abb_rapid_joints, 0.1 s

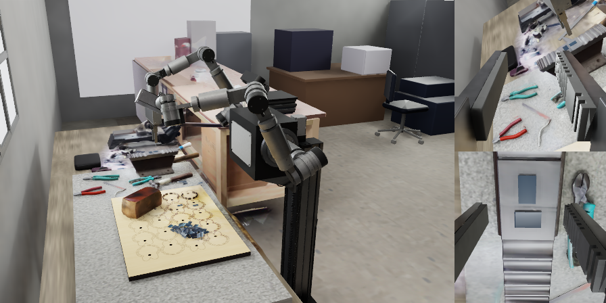R joints 57 89 -92 -81 1 -66 -6, 454 -463 183, 0 1 -100, -6 100 1, 44. L joints -63 89 69 -77 -62 -67 -55, 522 -56 438, 0 -94 -34, -86 17 -47, 28. Torso joints 648. Base. Head 0 51. Camera 795 1514 835, -33 -88 -34, -94 35 0
T_ROB_R: MoveAbsJ [57.2,89.1,-92.2,-81.1,0.8,-66.3,-6.4], vmax, fine, tool0;
T_ROB_R: g_MoveTo 43.8;
T_ROB_L: MoveAbsJ [-62.7,88.8,69.4,-76.5,-62.5,-67.5,-55.2], vmax, fine, tool0;
T_ROB_L: g_MoveTo 27.6;
Set_torso [648.4];
Set_base [0.0,0.0,0.0];
Set_head [0.0,51.5];

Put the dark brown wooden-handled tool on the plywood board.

T_ROB_R: g_MoveTo 44.3;
T_ROB_L: MoveAbsJ [-64.8,85.8,72.5,-79.7,-60.6,-67.7,-53.3], vmax, fine, tool0;
T_ROB_L: g_MoveTo 26.0;
Set_base [0.0,0.0,-0.2];
Set_head [0.0,51.4];
